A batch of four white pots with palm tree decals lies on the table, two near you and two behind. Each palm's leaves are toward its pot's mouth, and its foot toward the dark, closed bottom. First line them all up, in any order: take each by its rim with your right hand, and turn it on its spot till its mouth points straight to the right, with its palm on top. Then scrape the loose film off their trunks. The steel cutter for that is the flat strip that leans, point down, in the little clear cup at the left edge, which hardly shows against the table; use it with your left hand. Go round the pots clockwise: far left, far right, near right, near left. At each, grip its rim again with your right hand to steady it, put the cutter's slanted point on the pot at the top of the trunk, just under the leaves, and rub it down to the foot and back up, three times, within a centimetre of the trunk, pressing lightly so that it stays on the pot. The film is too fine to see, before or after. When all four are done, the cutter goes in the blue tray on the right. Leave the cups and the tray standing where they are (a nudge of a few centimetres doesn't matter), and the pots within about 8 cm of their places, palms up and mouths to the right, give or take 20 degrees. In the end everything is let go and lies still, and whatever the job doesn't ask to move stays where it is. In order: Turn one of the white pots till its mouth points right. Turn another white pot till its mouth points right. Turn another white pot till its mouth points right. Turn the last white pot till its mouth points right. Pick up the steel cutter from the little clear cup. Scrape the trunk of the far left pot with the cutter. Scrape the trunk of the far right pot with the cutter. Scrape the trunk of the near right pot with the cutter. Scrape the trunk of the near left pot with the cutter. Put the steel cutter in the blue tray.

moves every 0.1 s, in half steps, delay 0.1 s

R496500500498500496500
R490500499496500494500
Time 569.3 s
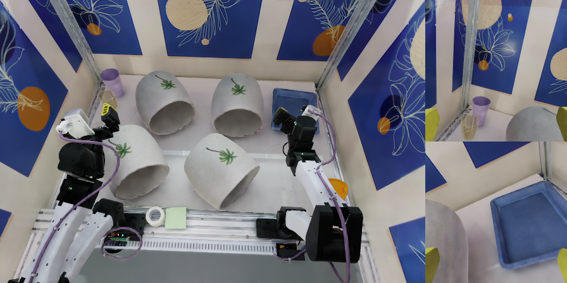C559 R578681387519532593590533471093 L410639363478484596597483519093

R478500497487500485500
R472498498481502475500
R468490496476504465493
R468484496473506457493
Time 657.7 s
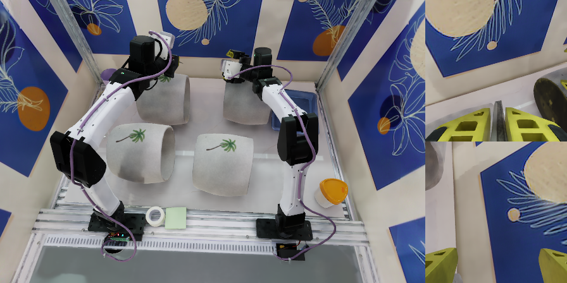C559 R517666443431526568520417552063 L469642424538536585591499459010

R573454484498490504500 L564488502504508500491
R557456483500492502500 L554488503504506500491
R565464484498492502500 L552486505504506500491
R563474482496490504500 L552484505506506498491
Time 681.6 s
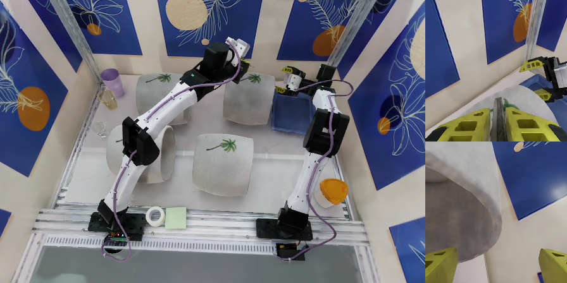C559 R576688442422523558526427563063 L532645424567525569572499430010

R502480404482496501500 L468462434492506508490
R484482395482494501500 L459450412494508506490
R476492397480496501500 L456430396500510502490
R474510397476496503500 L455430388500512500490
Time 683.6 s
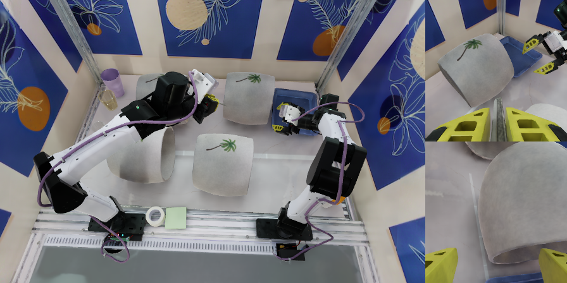C559 R559690388425547546525455586063 L502642370572540556561501421010

R460520434472500504500 L466492424502512494490
R460524430472500504500 L463500422500512496490
R453528421470500504500 L461512414498512498490
R458520432472500504500 L468504424500510498490
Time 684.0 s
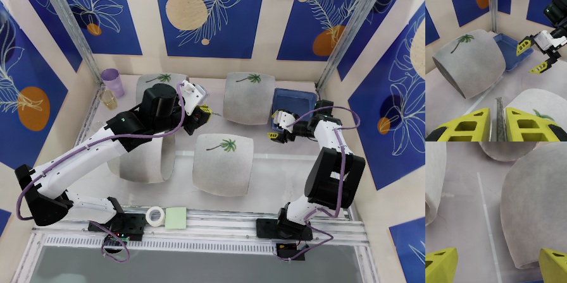C559 R554692379425550543525461589063 L497643359575539553558500418010

R461520448476500503500 L477508441498508500490
R462526458478500503500 L486518459496506502490
R460530462480500503500 L490528469494504504490
R466524470484502503500 L490528473494504506490
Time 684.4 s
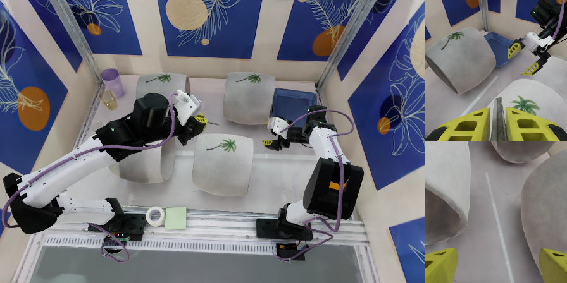C559 R548695373424553538525469592063 L496645354576541550554500416010

R475516481488502501500 L491518475494504504490
R479512487492502500500 L489512477
R481514487492500500500 L491510477
R481516485492500500500 L491510477496502500490
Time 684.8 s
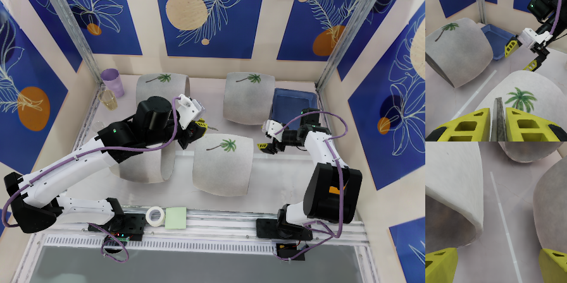C559 R545696372424554537525472592063 L497647353576544548553500415010

R481514485492500500500 L489510477
R483512487494500500500 L487508479498502500490
R487508489 L489506481
R493508490 L487504483
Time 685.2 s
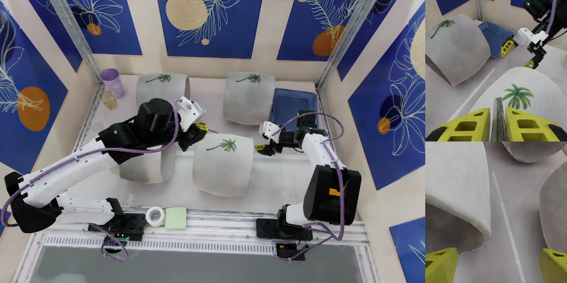C559 R543697371424554537526473593063 L497648352576545547553500415010

R495506490 L489502485
R495508490 L489502485
R495508490 L489500485
R495506490 L489500485
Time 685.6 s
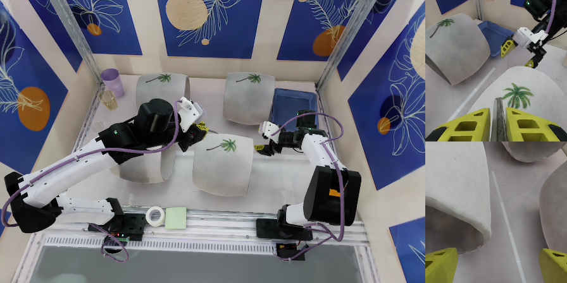C559 R543697371424554537526473593063 L496648351576545547552500415010

R496504492 L489498489
R498502494 L494498494
hold
L500504500
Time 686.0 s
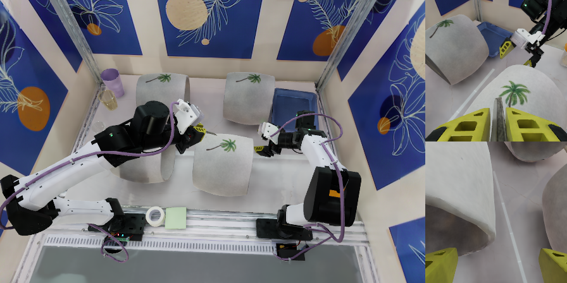C559 R543697370424554536525473593063 L495647350577544547552500415010

L500504500
hold
hold
hold
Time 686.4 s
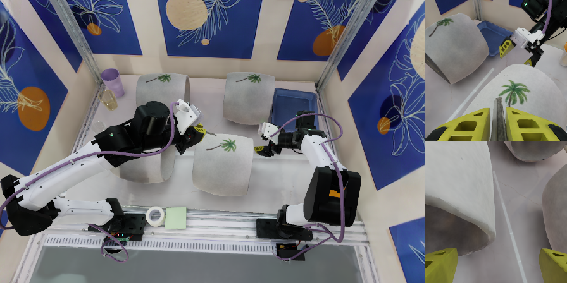C559 R543697370424554536525474593063 L495648350576545546552499415010

R494504500 L510500499498500502490
R490506501 L518500499498502504490
R482510503 L530504500496504506490
R480510507502502498500 L538504504496504506490
R483506513506504498500 L538496506498504504490
R491498517508504498500 L526486504
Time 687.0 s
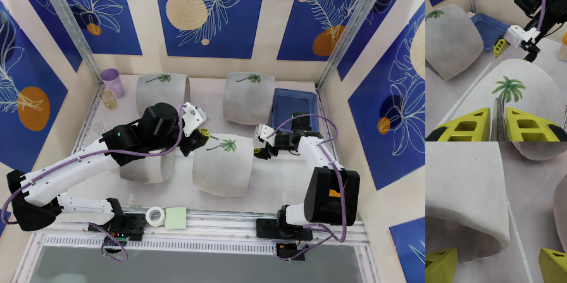C559 R539700368424556533524478594063 L500652348575550542549499413010

R493496520508506498500 L516484507500500500490
R493498520508504498500 L512486507
R489500519508504500500 L512490507500500500490
R489500517508504500500 L512494505
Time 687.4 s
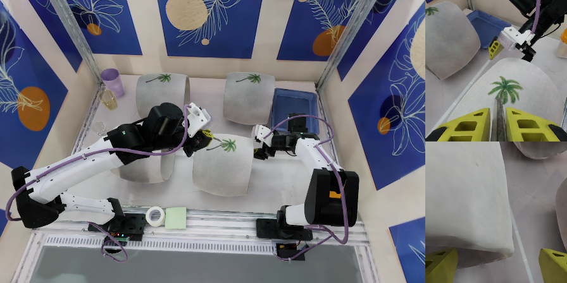C559 R537701369425556534525478594063 L501653348575551542549499413010

R489500519510504499500 L510492505
R487498521510504497500 L510490505
R493494520510502497500 L510490507
R497490520510502499500 L510490507
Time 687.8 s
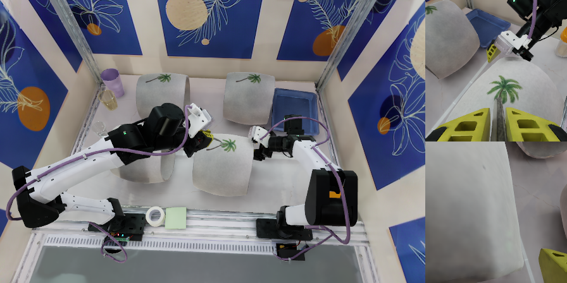C559 R535703369425557534526478594063 L501653348575552541549499413010

R503490518510502499500 L510490507
R503490518510502499500 L508486508
R503492516508502500500 L504484506
R503492516508502500500 L502486502
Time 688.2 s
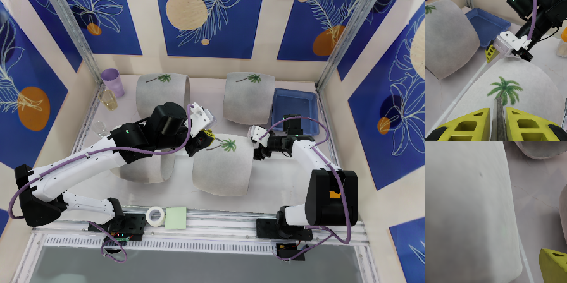C559 R535702370425556535526476594063 L502652349575551541549499413010

R503492514508502500500 L500494502
R503494510
R500496506
hold
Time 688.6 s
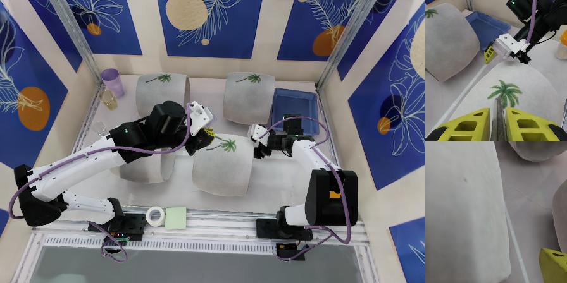C559 R535702371426556537527474593063 L502652349575551542549499413010

hold
hold
hold
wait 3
R500502498498500500460
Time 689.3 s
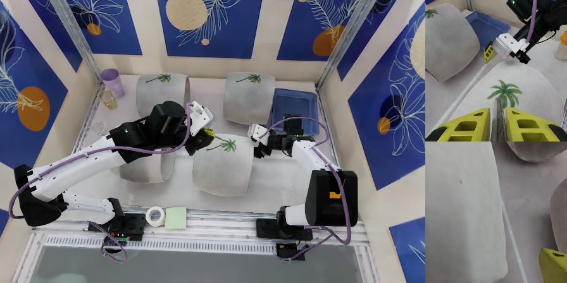C559 R535701371426555538527473592054 L502652349575551542549499413010

R500500498498500500460
R500500498498500500460
R500500498500500500476
R500500500500500500488
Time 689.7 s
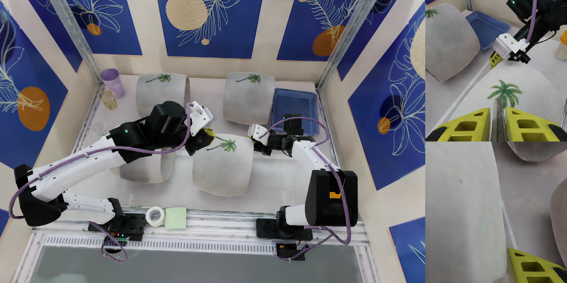C559 R535701371426555538527473592010 L502652349575551542549499413010

R500500498498500500491
R500500498498500500491
R500500498498500500491
R500504498
R500506496
R500506496
R500506496
R500506496
R500506496
R500506496
R500506496
R500506496
R500506496
R500506496
R500504496
R498504496 L500506500498500502490
R498506496 L500512502498500504490
R500504496 L500514502
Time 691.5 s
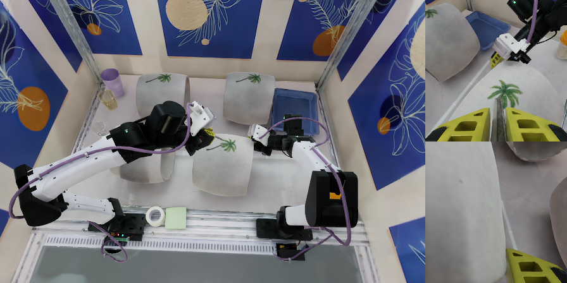C559 R535701371426555538527473592010 L502652349575551542549499413010

R500504498 L498520500498500506490
R498504498 L498522500496500506490
R498504498 L498524500496500506490
R500504498 L496528500496500508490
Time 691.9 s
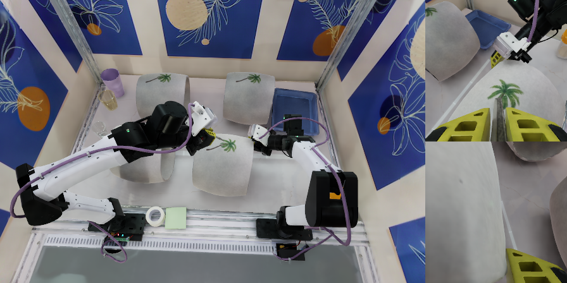C559 R535701371426555538528473592010 L503653349575552541549499413010

R500504498 L496532500494500508490
R498504498 L496530498496500508490
R500504498 L496532498496500508490
R500504498 L496534498494500508490
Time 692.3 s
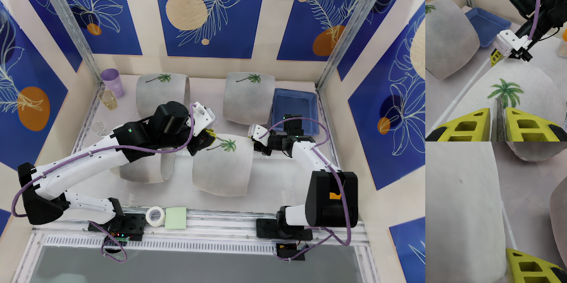C559 R535701371426555538528473592010 L503654350574553541549499413010

R500504498 L496538498494500508490
R500504498 L496540498495500510490
R500504498 L496542498495500510490
L496546498493500510490
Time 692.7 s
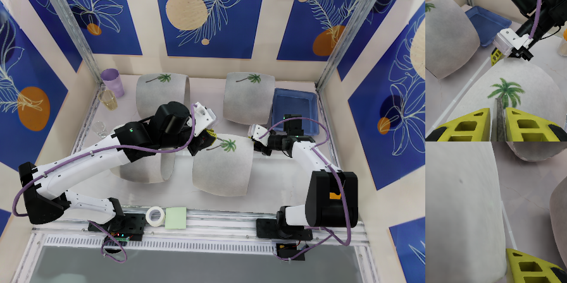C559 R535701371426555538528473592010 L503655350574554541549499413010

L496546498493500510490
L494548498493500510490
L494550496493500512490
L494550496493500512490
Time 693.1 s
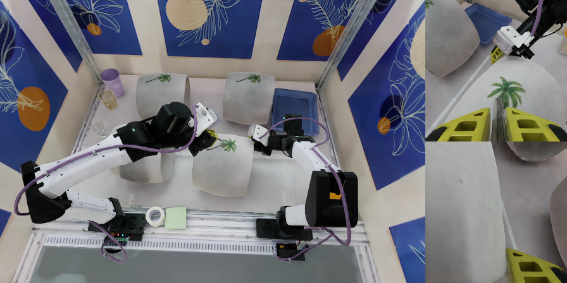C559 R535701371426555538528473592010 L504656350573555541549499413010

L494554496493500512490
L494554496493500512490
L492554496493500512490
L494554496493500512490
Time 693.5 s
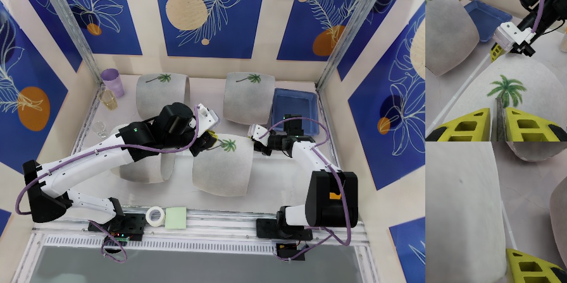C559 R535701371426555538528473592010 L504658350572556540549499413010

L494554496493500512490
L494558496491500515490
L500500500500500500490
hold
hold
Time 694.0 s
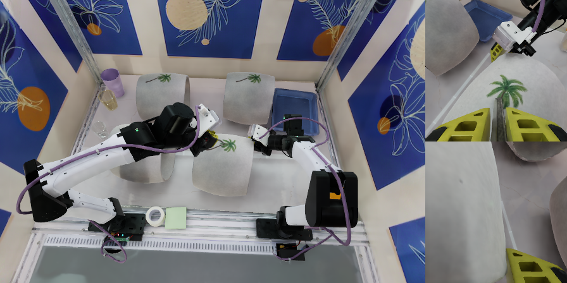C559 R535701371426555538528473592010 L504658350572556540549499413010

hold
L492516492496500504490
L483530487494500508490
L477542481493502512490
L469556478491502517490
L451548479491498515490
L435540478493496512490
L434542476493496512490
L438544476493498512490
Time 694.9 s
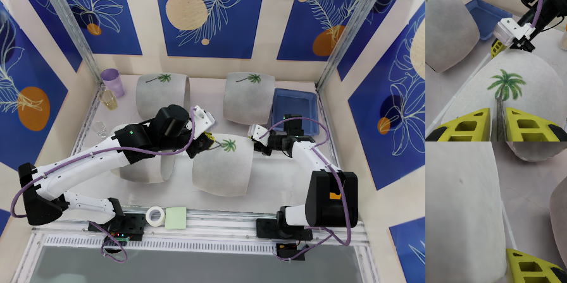C559 R535701371426555538528473592010 L499658348572556541550499413010

L443548477493498510490
L442548475495498510490
L436552476494496508490
L433554478496494508490
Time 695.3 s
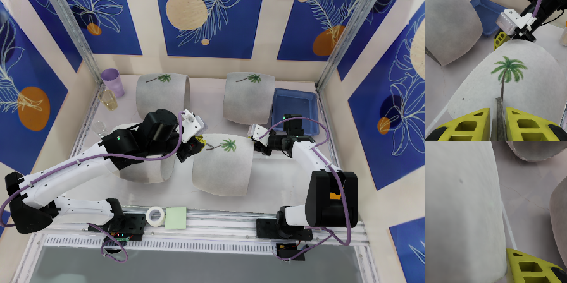C559 R535701371426555538528473592010 L492659345572554542551499414010

L435554486496492508490
L443552491496490508490
L484528495496498506490
L522506495496506502490
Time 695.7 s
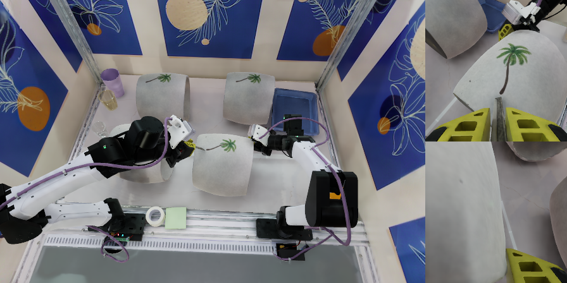C559 R535701371426555538528473592010 L486660344572553545553500415010

L534498496498508500490
L540498502498508500490
L540500500498508502490
L546500505496508504490
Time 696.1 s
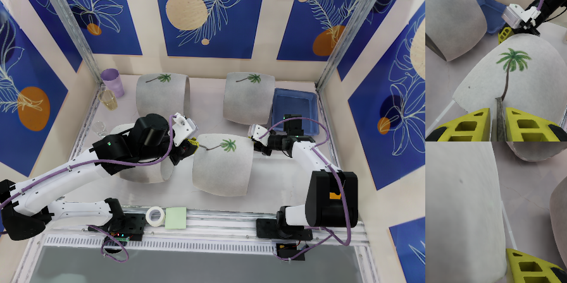C559 R535701371426555538528473592010 L491659346572554544552500415010

L551500509496506504490
L550504507494508504490
L548506503494508504490
L540510498494508504490
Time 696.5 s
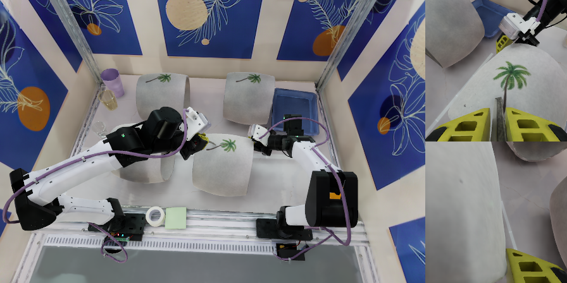C559 R535701371426555538528473592010 L499658350571556542551500414010

L534508492494510502490
L495524480492506506490
L462540474493502510490
L458542472493502510490
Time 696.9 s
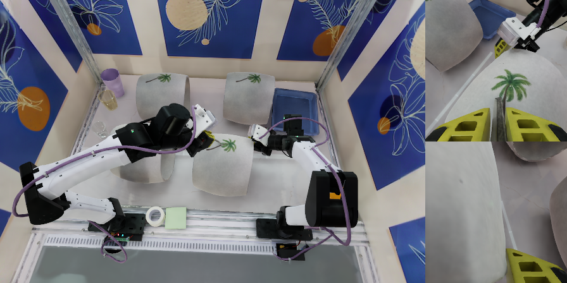C559 R535701371426555538528473592010 L501658350571556542551500414010

L452542473493500510490
L455544477491500511490
L450546475492500508490
L444548471492500508490
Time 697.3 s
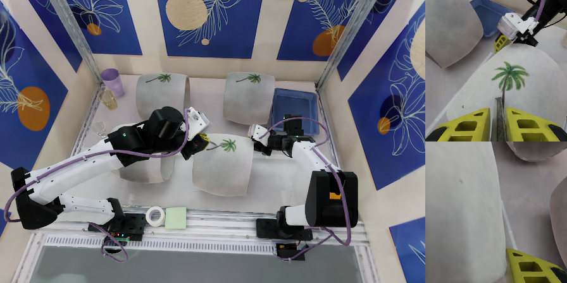C559 R535701371426555538528473592010 L495658347572555542551500414010

L436552474494498508490
L434552476494496508490
L439552482494494508490
L445552487494494508490
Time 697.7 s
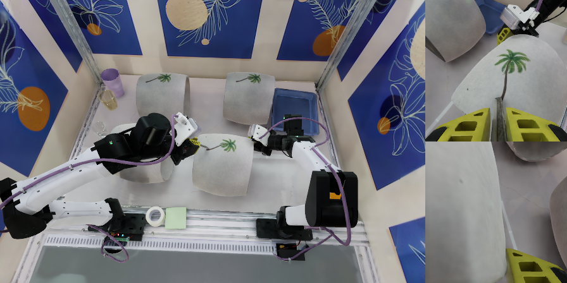C559 R535701371426555538528473592010 L488659344572554544553500415010

L486528493496500504490
L520506493496508500490
L534498492498510498490
L542496500498508500490
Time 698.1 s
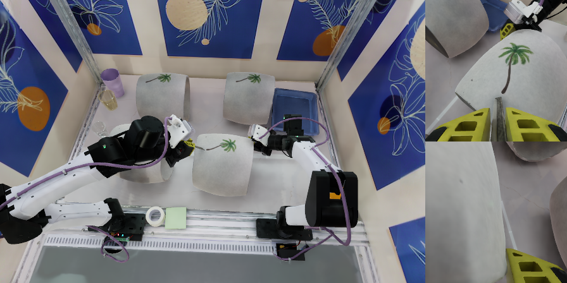C559 R535701371426555538528473592010 L488659345571554545553500415010

L544498499496508502490
L550500505496508502490
L551502509496506504490
L548504507494508504490
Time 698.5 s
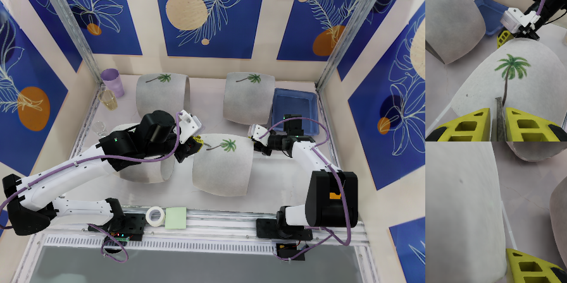C559 R535701371426555538528473592010 L496658348571555543552500414010

L550506505494508504490
L542508498494508504490
L533508490494510502490
L495524480494506506490
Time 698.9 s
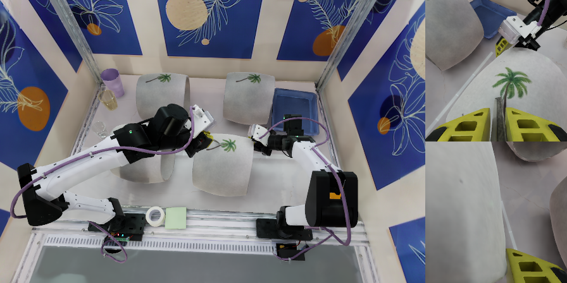C559 R535701371426555538528473592010 L501658350571557542551500414010

L460540474493502510490
L456542474493502510490
L452542473493500510490
L455544477491500511490
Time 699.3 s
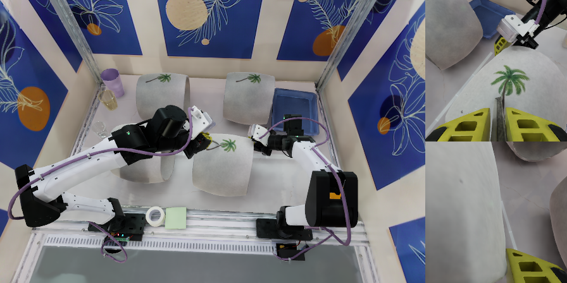C559 R535701371426555538528473592010 L498658348571556542551500414010

L450546475492500508490
L444548473492500508490
L436552474494498508490
L434552476494496506490
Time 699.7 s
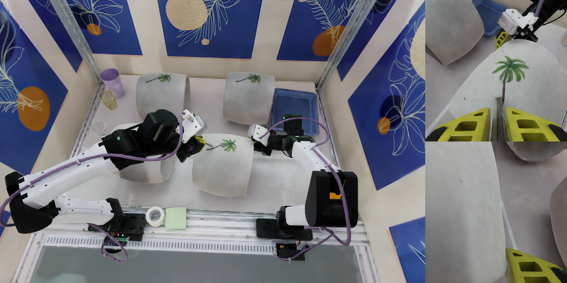C559 R535701371426555538528473592010 L492659346572555544552500415010

L439552482494494506490
L445552487494494508490
L487528491496502504490
L522506491496508500490
